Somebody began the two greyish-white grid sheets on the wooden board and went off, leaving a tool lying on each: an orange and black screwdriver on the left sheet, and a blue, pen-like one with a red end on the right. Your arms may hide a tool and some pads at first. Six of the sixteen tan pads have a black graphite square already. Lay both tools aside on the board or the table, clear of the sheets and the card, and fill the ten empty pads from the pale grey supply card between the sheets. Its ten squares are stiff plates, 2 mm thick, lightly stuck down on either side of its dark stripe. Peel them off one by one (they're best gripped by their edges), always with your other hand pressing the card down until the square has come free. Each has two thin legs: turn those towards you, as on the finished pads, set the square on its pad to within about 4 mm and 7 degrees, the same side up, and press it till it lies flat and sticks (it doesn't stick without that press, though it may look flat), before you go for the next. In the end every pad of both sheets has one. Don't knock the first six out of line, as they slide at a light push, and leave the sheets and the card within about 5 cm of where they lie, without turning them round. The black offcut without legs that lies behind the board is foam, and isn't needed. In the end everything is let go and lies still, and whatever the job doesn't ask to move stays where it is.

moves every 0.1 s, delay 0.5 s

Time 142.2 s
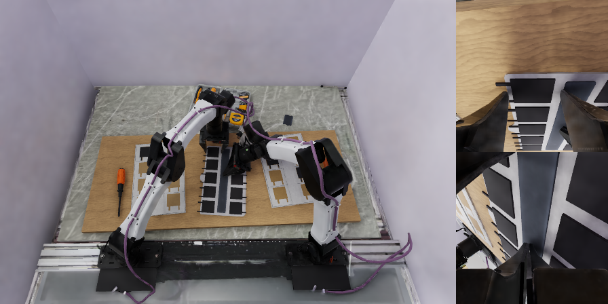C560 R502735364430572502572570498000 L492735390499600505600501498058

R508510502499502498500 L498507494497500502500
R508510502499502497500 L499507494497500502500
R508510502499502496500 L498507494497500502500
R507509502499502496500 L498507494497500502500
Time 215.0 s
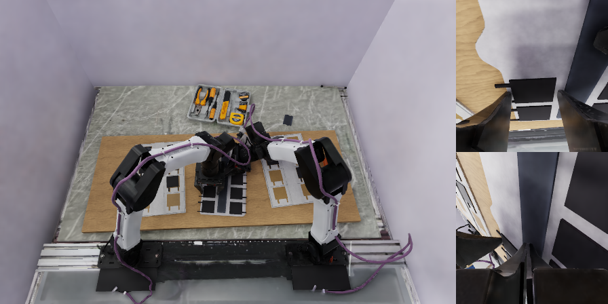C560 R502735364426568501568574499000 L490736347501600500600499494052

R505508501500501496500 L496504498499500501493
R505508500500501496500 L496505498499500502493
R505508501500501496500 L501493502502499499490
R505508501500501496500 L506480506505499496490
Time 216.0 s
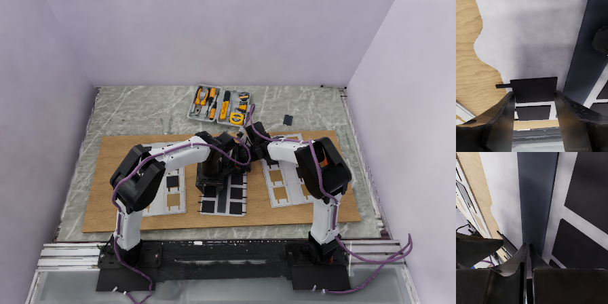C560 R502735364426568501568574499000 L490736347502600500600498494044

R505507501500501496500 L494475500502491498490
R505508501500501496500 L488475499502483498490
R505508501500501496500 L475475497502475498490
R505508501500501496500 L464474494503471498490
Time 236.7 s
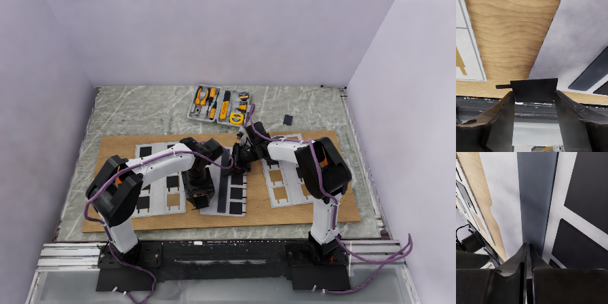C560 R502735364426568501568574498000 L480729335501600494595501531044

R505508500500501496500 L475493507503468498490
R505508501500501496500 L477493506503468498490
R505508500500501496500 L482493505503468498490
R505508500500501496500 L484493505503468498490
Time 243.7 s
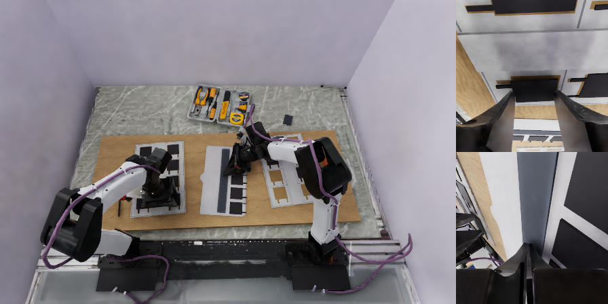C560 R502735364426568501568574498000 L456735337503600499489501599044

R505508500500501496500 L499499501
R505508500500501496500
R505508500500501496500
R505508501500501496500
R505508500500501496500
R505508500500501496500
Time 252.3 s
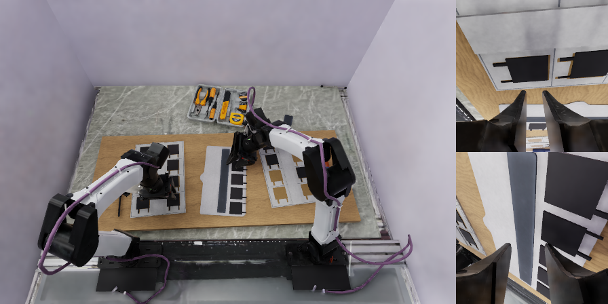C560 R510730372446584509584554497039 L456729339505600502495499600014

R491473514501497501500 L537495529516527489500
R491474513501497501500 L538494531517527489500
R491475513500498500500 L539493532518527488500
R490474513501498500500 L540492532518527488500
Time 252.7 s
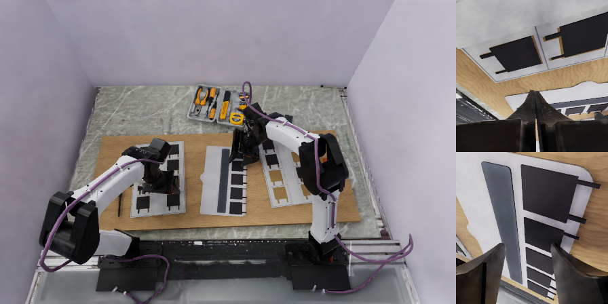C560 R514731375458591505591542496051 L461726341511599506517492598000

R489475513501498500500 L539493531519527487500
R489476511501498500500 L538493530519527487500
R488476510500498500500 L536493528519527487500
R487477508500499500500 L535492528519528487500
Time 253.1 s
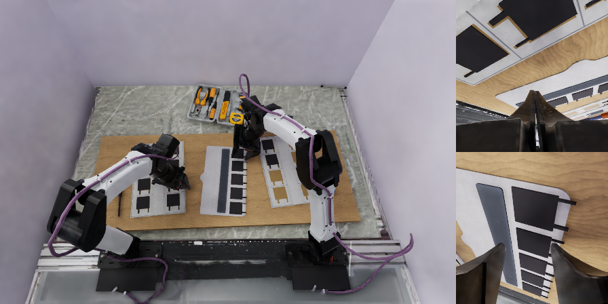C560 R516731380467594505594533496051 L470727347521597511539481590000

R487477506500499500500 L533492526519528487500
R486477504501499500500 L531493523519528487500
R484477503501499500500 L528493520519528486500
R483478503501499500500 L526493518519528486500
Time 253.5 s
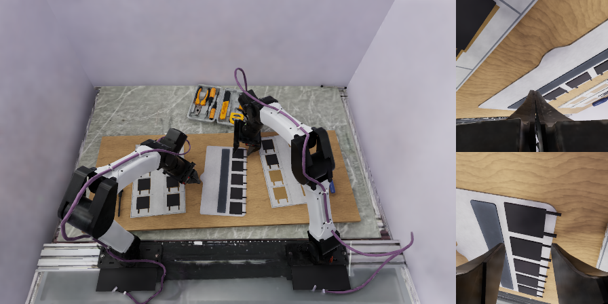C560 R519730385478598505598522497051 L480729355534593515558466574000

R482478501501499500500 L523491517520528486500
R480479498500499500500 L521490516520529486500
R478479496500499499500 L518489514520529486500
R476479495500499499500 L516489513520528485500
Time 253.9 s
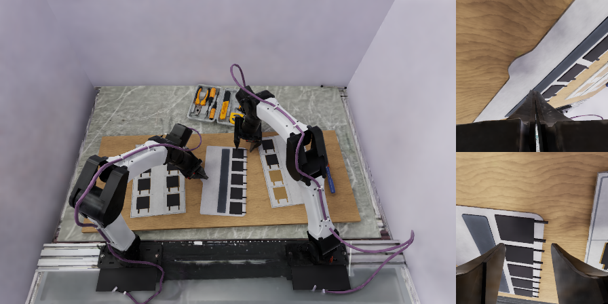C560 R521730388487599504599513496051 L486730359545588516569455557000

R475486492 L517493512516521488500
R474491489499500504500 L519495510512514490500
R475494487498501506500 L521496510509508492500
R474495489498501508500 L521495510508505493500
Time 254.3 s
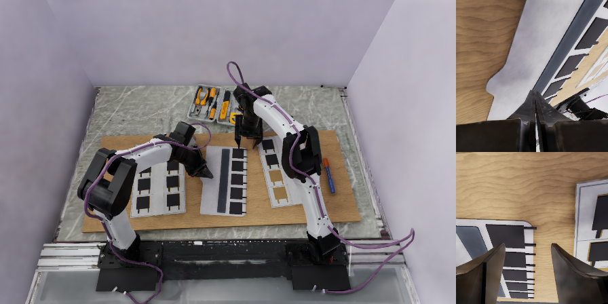C560 R524730391497600504600503496051 L491731361556582512576443533000

R473496489498501508500 L520494509507504494500
R472496490498501509500 L519493509507503494500
R471495490498501509500 L518493510506502494500
R471496490498501509500 L518494510505501495500
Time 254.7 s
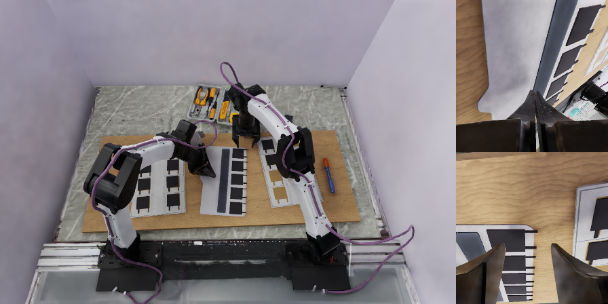C560 R523731392505600505600495497051 L494732363564577508575436514000

R471496490498501509500 L518495509505501495500
R472493491499501509500 L516494509505500495500
R472490492500501510500 L513493509505500495500
R472489492500501510500 L510492510504499496500
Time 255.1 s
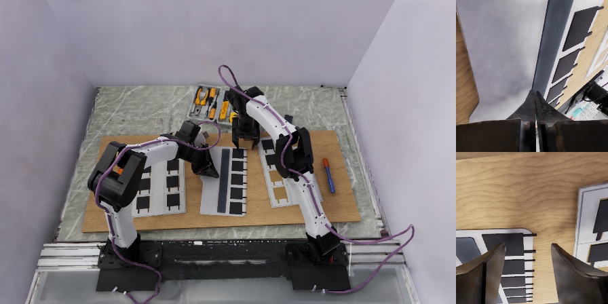C560 R523733391506600503600494497051 L497733363565576508575435511000

R472489491500500510500 L508493509504499496500
R472489491500500510500 L508493509504500496500
R472489491500500510500 L508493508504500496500
R473489492499500510500 L507494507503500497500
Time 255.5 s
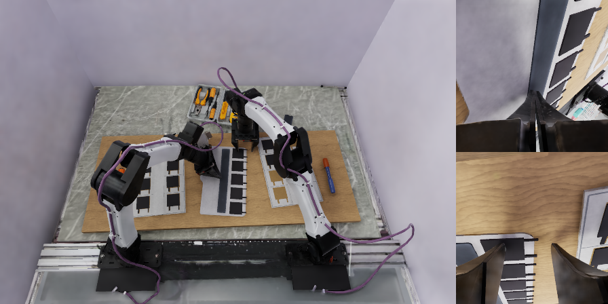C560 R523735390507600501600493497051 L499734363565575508575434509000

R473489492499500510500 L506495505502500497500
R474490492500500509500 L504496503
R475490493500500509500 L502498501
R476490493500500509500
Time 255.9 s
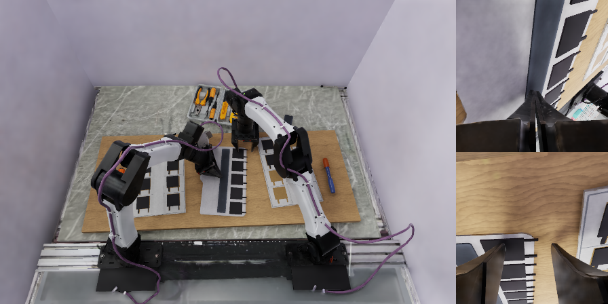C560 R523735390507600501600493496051 L500734364566575509574433509000

R479490495499500509500
R484490497500500508500
R493490502501500506500
R502491506502501503500
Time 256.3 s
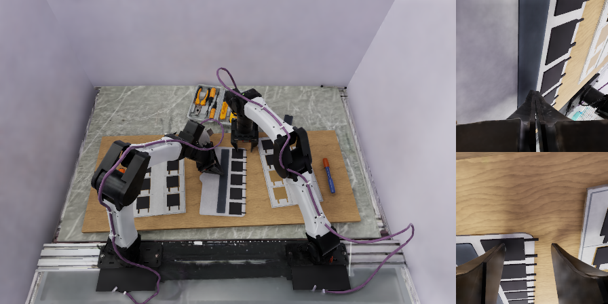C560 R522735390507600501600493496051 L501732366568573511573432508000

R507491507
R507492506
R506493505
R506495504
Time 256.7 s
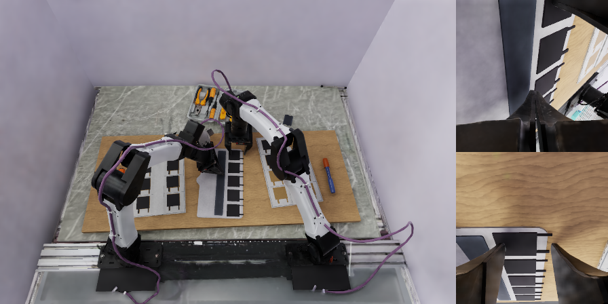C560 R515735386501600499600499497051 L502732366568572511572431508000

R505498503
R504500502
R502500501
R502500500
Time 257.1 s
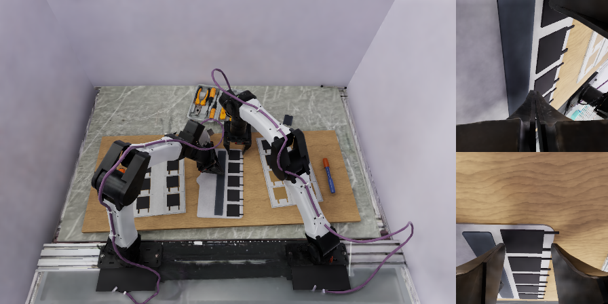C560 R514734387498600500600502497051 L502732366568572511572431507000

hold
R499501499 L496503495
R497501498500498499500 L492505491
R495501497 L490507488
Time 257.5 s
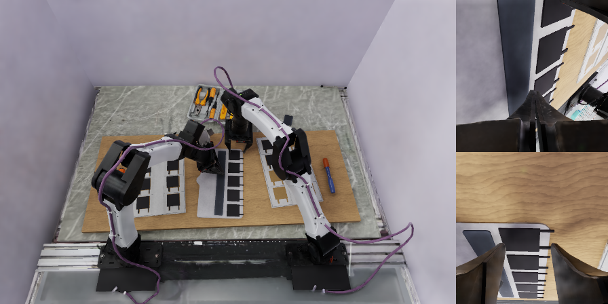C560 R515733388498600500600502496051 L502732366568572511572431507000

R495501498 L491507488
R495501498 L493505492
R494502497 L495502497503500499500
R493503496 L495504497503500499500
R493503496 L493506497503500500500
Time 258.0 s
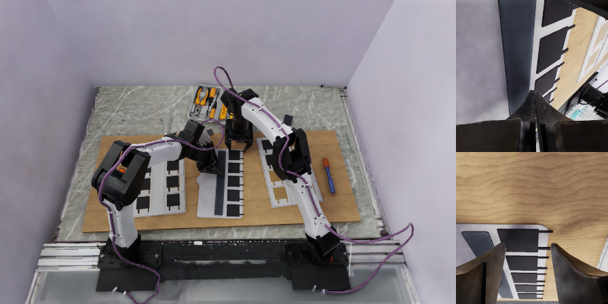C560 R515733388499600501600501496051 L501734364568573509572432508000

R493503496 L492509497
R493503495 L491511497
R493504495 L491510497502500502500
R493504495 L491510497502500503500
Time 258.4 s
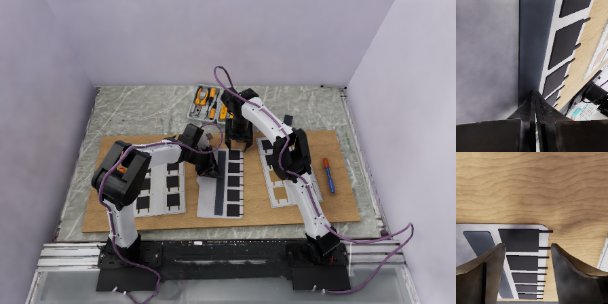C560 R515733388498600502600502496051 L501735363568573508572431509000

R493504495 L491510497502500503500
R494504495 L491510497502499503500
R496504497 L491510497502499503500
R499505498 L491510497502500504500
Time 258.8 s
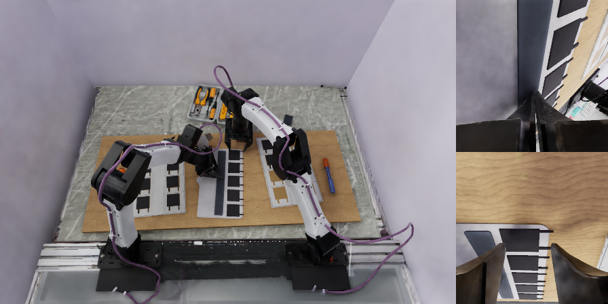C560 R515732388498600502600502496051 L501735363570571509570429508000

R501505500 L491509496501500505500
R502505500 L492509496500499505500
R502505500 L492509496499499505500
R502505500 L492509496498499505500
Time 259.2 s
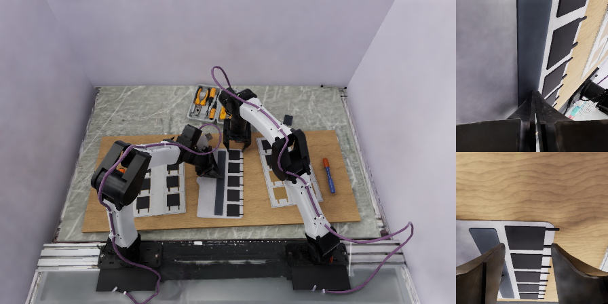C560 R513732388498600503600502498051 L501735363571570509569428508000

R502505500 L493509497498499505500
R501505500 L493508498498499505500
R501505500 L493508498498499505500
R501503500 L494508498498498505500
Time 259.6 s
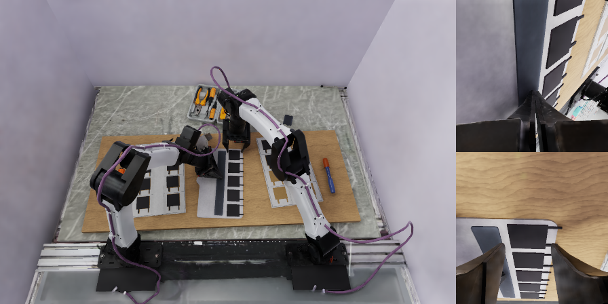C560 R513732387498600503600502498051 L501735363572568510568427505000

L494508498498498505500
L494508498497498505500
L494508498497498505500
L494508498497498505500
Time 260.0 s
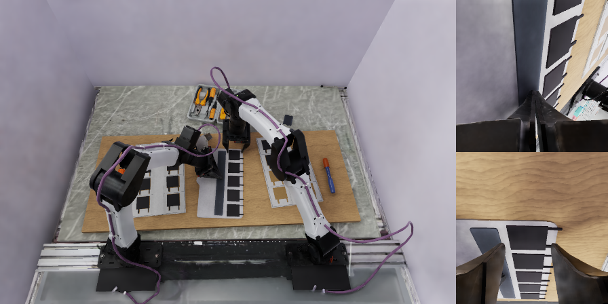C560 R513733387498600502600502498051 L501735363572568511568427504000

L494508498498498504500
L494508498497498505500
L494508498497498505500
L494508498498498504500
R500501500 L494508498498498504500
R500504500 L494508498497498504500
R500507500 L494508498497498504500
R501510499498500499500 L494508498497498504500
R500508500 L494508498497498504500
R500509501 L494508498497498504500
R500511500499499499500 L494508498497498504500
R499510500 L494508498497498504500
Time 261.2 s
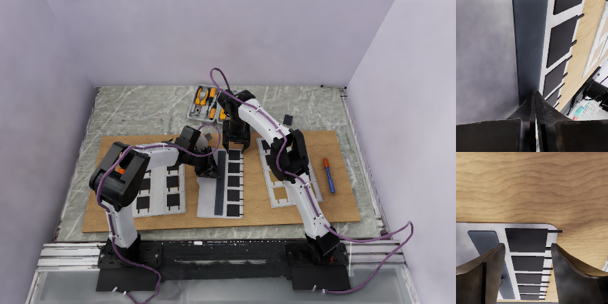C560 R513734387499600501600501497051 L500735363572568511569427504000

R499510500 L494508498497498504500
R500509501 L494508498497498504500
R500509501 L494508498497498504500
R500508501 L494508498497498504500
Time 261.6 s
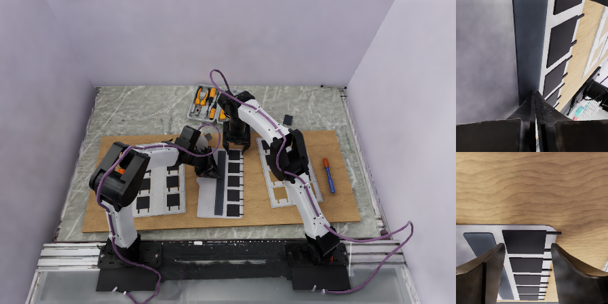C560 R513735386500600500600500497051 L500735363572568511569427504000

R500507501 L494508498497498504500
R500505501 L494508498497498504500
R500505501 L494508498497498504500
R500505501 L494508498497498504500
R500505501 L494508498497498504500
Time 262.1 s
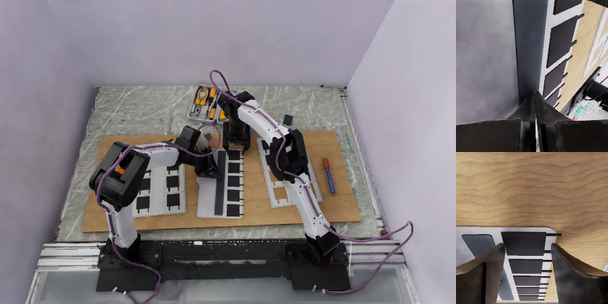C560 R513736386500600499600500497051 L500735363572568511569427504000

R500505501 L494508498497498504500
R500504501 L494508498497498504500
R500504501 L494508498497498504500
R500504501 L494508498497498504500
R500504501 L494508498497498504500
R500504501 L494508498497498504500
R500504501 L494508498497498504500
R500504501 L494508498497498504500
R500504501 L494508498497498504500
R498499503501500501500 L494508498497498504500
R497494505503500502500 L494508498497498504500
R497495505 L494508498497498504500
R497495504 L494508498497498504500
R497498504502500501500 L494508498497498504500
R497501503501500501500 L494508498497498504500
R498504503500500500500 L494508498497498504500
R499506503 L494508498497498504500
R498506503 L494508498497498504500
R498506503 L494508498497498504500
R498506503 L494508498497498504500
R498506503 L494508498497498504500
R498506503 L494508498497498504500
R498506503 L495508498497498504500
R498506503 L495508498497498504500
R498506503 L494508498497498504500
R498506503 L494508498497498504500
R498506503 L494508498497498504500
R498506503 L494508498497498504500
R498506503 L494508498497498504500
R499506503 L494508498497498504500
R495487504503500501500 L494508498497498504500
R492469505506500503500 L495508498497498504500
R493468504506500503500 L494508498497498504500
R495469503506501502500 L494508498497498504500
R497478499503501501500 L494508498497498504500
R497483497502500501500 L495508498497499504500
R497485496501500501500 L495508498497498504500
R497488496 L494508498497498504500
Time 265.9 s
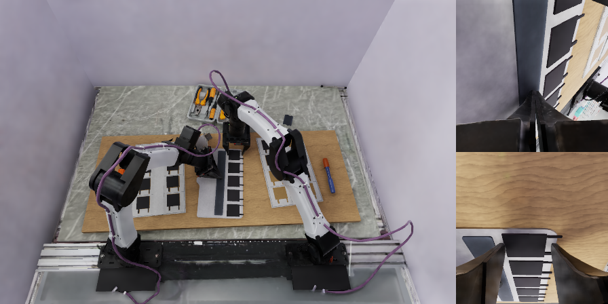C560 R513735387500600500600500498051 L500735363572569511569427504000

R497489495500501500500 L494508498497498504500
R498491495 L494508498497498504500
R498492495499500500500 L495508498497498504500
R498495494 L494508498497498504500
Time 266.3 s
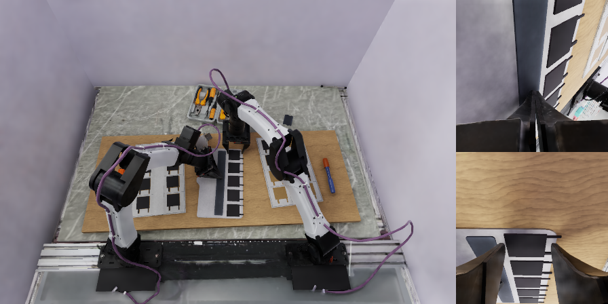C560 R513735388500600502600500498051 L500735363572569511569427504000

R498495494 L494508498497498504500
R497493495 L495508498497498504500
R497493495 L495508498497498504500
R497493495 L495508498497498504500
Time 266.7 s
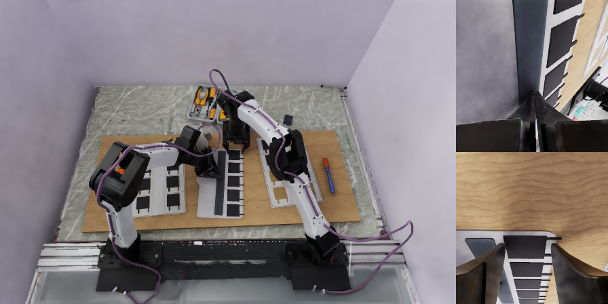C560 R513735388500600502600500498051 L500735363572569511569427504000

R497492495 L494508498497498504500
R497492495 L494508498497498504500
R497493495 L495508498497498504500
R498493495 L495508498497498504500
R498493495 L494508498497498504500
R498493495 L494508498497498504500
R497493496 L494508498497498504500
R497493497 L495508498497498504500
R497493497 L495508498497498504500
R498494498 L494508498497498504500
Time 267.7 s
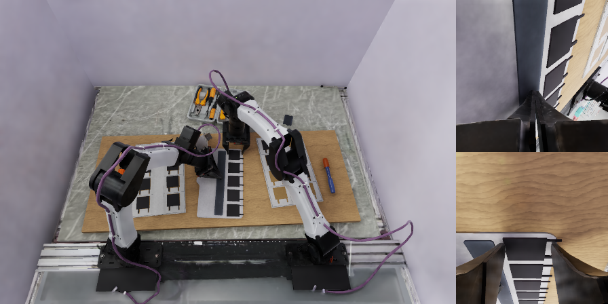C560 R513736388501600501600499498051 L500735363572569511569427504000

R500494502 L494508498497498504500
R503494504 L495508498497498504500
R503494505 L495508498497498504500
R503495505 L495508498497498504500
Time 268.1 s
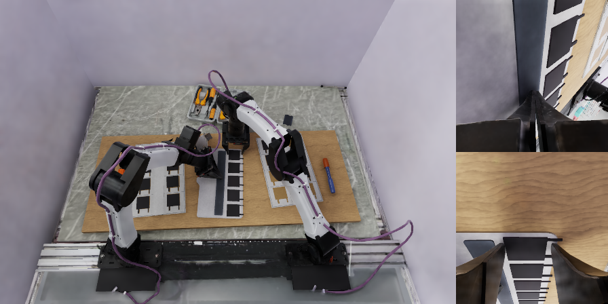C560 R513736387501600501600499498051 L500735363572569511569427504000

R502495504 L495508498497498504500
R501495503 L495508498497498504500
R500495503 L494508498497498504500
R500496503 L495508498497498504500
R501499502 L495508498497498504500
R501500502 L494508498497498504500
L494508498497498504500
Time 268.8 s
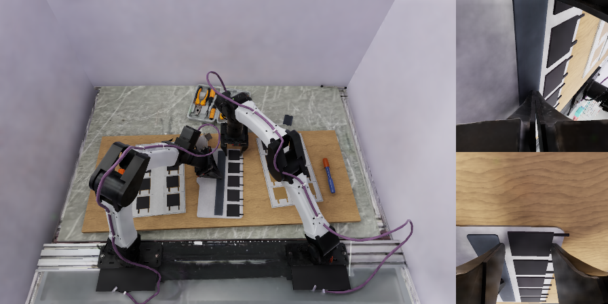C560 R511736386501600500600499499051 L500735363572569511569427504000

L495508498497499504500
R502502500499500499500 L495508498497499504500
R502504499 L495508498497498504500
R501506498498500499500 L495508498497498504500
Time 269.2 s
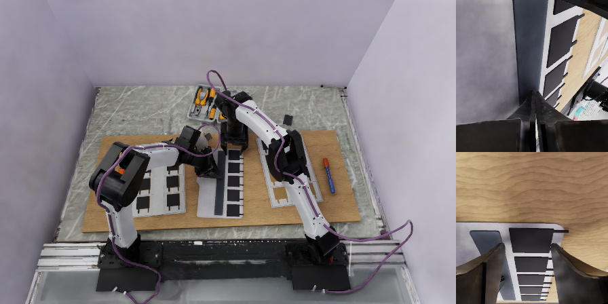C560 R511734386500600501600500499051 L500735363572569511569427504000

R501508498 L495508498497498504500
R502510498498500498500 L495508498497498504500
R502513497497500498500 L495508498497498504500
R502513497497500498500 L495508498497498504500
R502513497497500498500 L495508498497498504500
R502512497497500498500 L495508498497498504500
R502512497497500498500 L495508498497498504500
R502512497497500498500 L495508498497498504500
R502512497497500498500 L495508498497498504500
R501512498497500498500 L495508498497498504500
R502512498497500498500 L495508498497498504500
R501510498 L495508498497498504500
R501505499 L495508498497498504500
R501505499 L495508498497498504500
R501505499 L495508498497498504500
R501505499 L495508498497498504500
R501504499 L495508498497498504500
R501504499 L495508498497498504500
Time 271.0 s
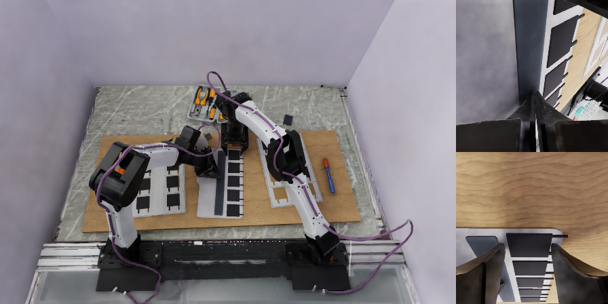C560 R512736386501600499600499498051 L500735363572569511569427504000

R501504499 L495508498497498504500
R501504499 L495508498497498504500
R501504499 L495508498497498504500
R501504499 L495508498497498504500
R501504499 L495508498497498504500
R501504499500500499484 L495508498497498504500
R501504499500500499484 L495508498497498504500
R500504498500500500489 L495508498497498504500
R500504498499500499493 L495508498497498504500
R500504498499500499493 L495508498497498504500
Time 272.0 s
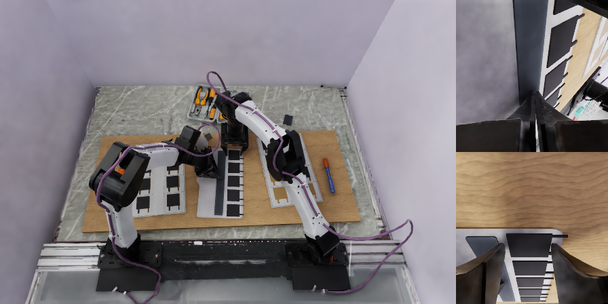C560 R512736386501600499600499498051 L500735363572569511569427504000

R500504498499500499493 L495508498497498504500
R498489501503500501490 L495508498497498504500
R495474505506500504490 L495508498497498504500
R495470505506500504490 L495508498497498504500
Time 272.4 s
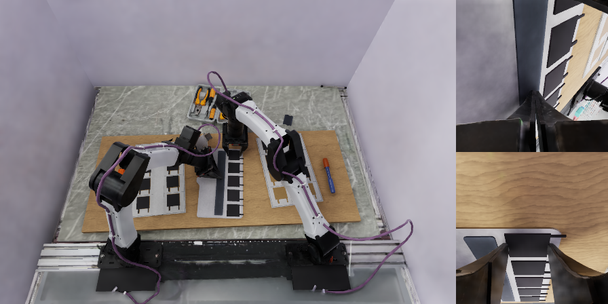C560 R512736386501600499600499498043 L500735363572569511569427504000

R496466504506500504490 L495508498497498504500
R496463504507500504490 L495508498497498504500
R496462504506500504490 L495508498497498504500
R496463503506500504490 L495508498497498504500
R496463504506500504490 L495508498497498504500
R507468504505508503490 L495508498497498504500
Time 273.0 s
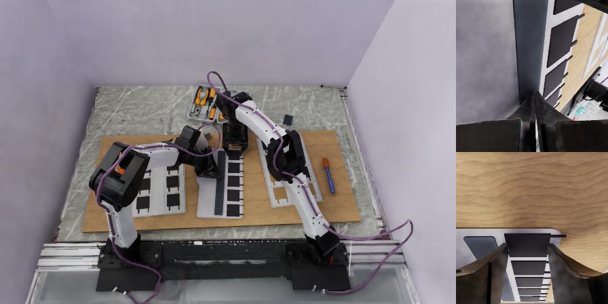C560 R512736386501600499600499498043 L500735363572569511569427504000

R518470506504517503490 L495508498497498504500
R531470510504522503490 L495508498497498504500
R540465516506524504490 L495508498497498504500
R535459521510522505490 L495508498497498504500
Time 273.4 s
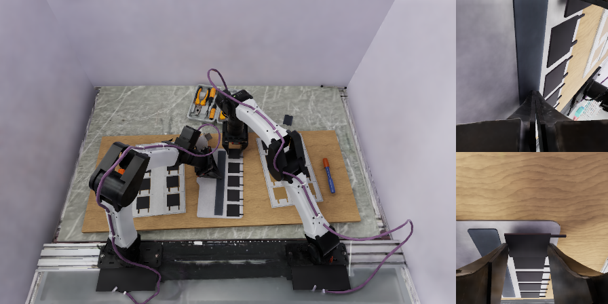C560 R512733386501600499600499498043 L500735363572569511569427504000

R533458523512520506490 L495508498497498504500
R531461522512518505490 L495508498497498504500
R534466521511517504490 L495508498497498504500
R524468518511513504490 L495508498497498504500
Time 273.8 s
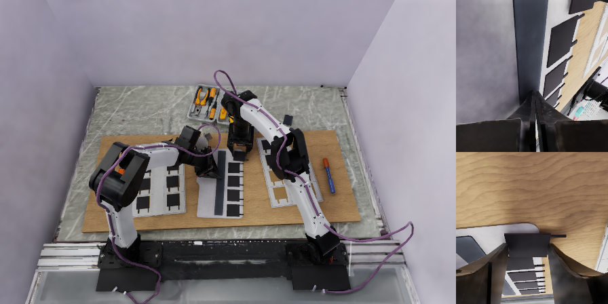C560 R520735384505600492599494486043 L500735363572569511569427504000

R527468519511513504490 L495508498497498504500
R530467519511514503490 L495508498497498504500
R535466521511516503490 L495508498497498504500
R527466518511513503490 L495508498497498504500
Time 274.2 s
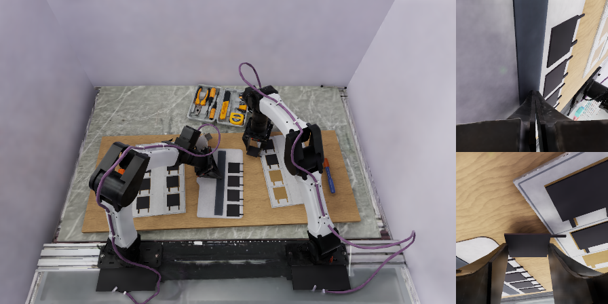C560 R533733389503600492594494466043 L500735363572569511569427504000

R530466518511515503490 L495508498497498504500
R531467517511516502490 L495508498497498504500
R531466517511516502490 L495508498497498504500
R533466518511520502490 L495508498497499504500
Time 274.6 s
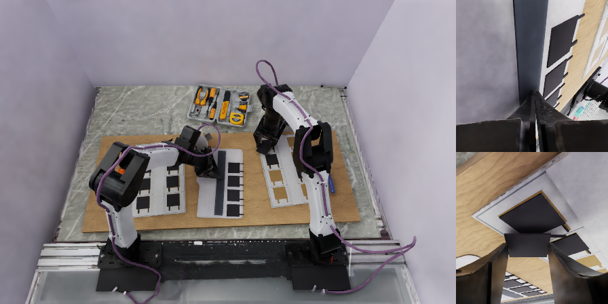C560 R543733392502600492588494453043 L500735363572569511569427504000

R536466519510523501490 L495508498497499504500
R525466516510518501490 L495508498497498504500
R519466515510520501490 L495508498497498504500
R515466516511521501490 L495508498497498504500
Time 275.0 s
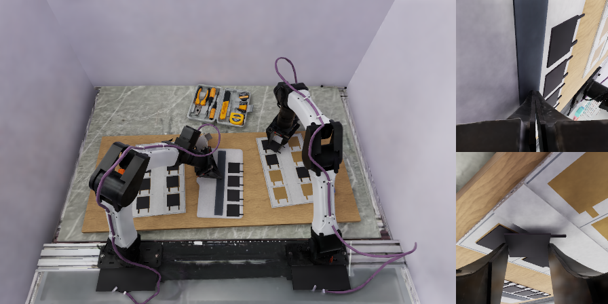C560 R555733395501600492580494440043 L500735363572569511569427504000

R512466515511525501490 L495508498497498504500
R510466513511528500490 L495508498497498504500
R509472511509526500490 L495508498497498504500
R507476510509523500490 L495508498497498504500
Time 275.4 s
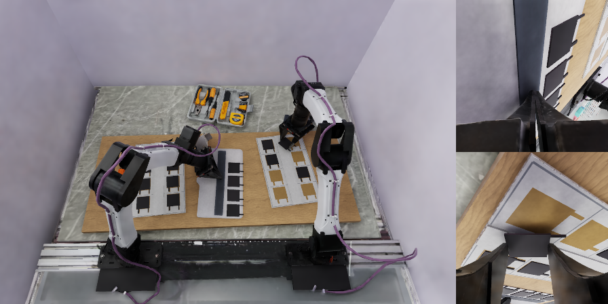C560 R566733398500600492566494425043 L500735363572569511569427504000

R504479509509518500490 L495508498497498504500
R502481508508514500490 L495508498497498504500
R502479509509510499490 L495508498497498504500
R503481509508511499490 L495508498497498504500
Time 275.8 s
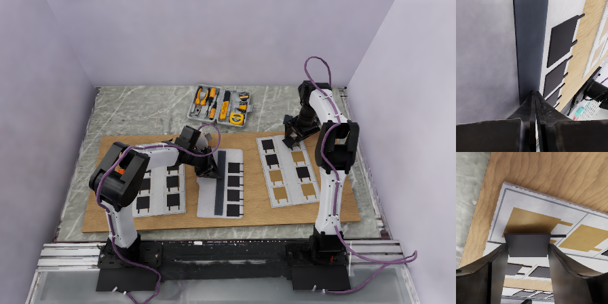C560 R570734399499600492548493413043 L500735363572569511569428504000

R504484508507513498490 L495508498497498504500
R505487508507514498490 L495508498497498504500
R506489508507515497490 L495508498497499504500
R506489509507512497490 L495508498497498504500
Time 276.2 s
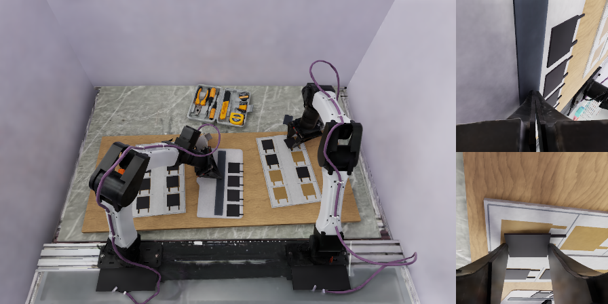C560 R571735398498600491532492406043 L500735363572569511569428504000

R506488510507508496490 L495508498497498504500
R507488511507505496490 L495508498497498504500
R507488511508504496490 L495508498497498504500
R507488511508504496490 L495508498497498504500
